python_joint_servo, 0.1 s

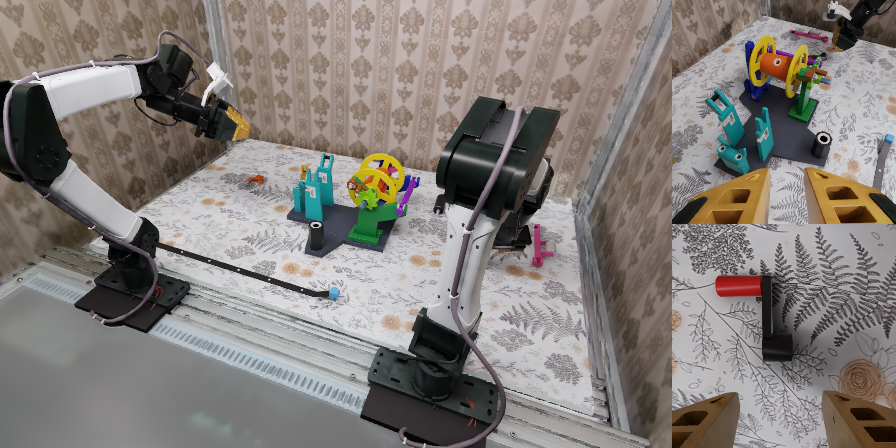R joints -15 90 51 -28 -14 -33, 338 -356 62, 42 13 -90, 34 -94 2, 45. L joints 3 62 59 -47 56 43, 261 182 276, 41 -81 -43, -88 -46 3, 19. Camera -405 -304 598, 76 31 -58, 38 -92 0
right.servo_j([-0.269, 1.571, 0.893, -0.488, -0.249, -0.568])
right.gripper.move(0.045)
left.servo_j([0.044, 1.088, 1.037, -0.825, 0.980, 0.753])
left.gripper.move(0.019)

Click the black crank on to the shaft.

right.servo_j([-0.259, 1.593, 0.885, -0.439, -0.248, -0.547])
right.gripper.move(0.046)
left.servo_j([0.044, 1.088, 1.037, -0.825, 0.980, 0.750])
left.gripper.move(0.017)
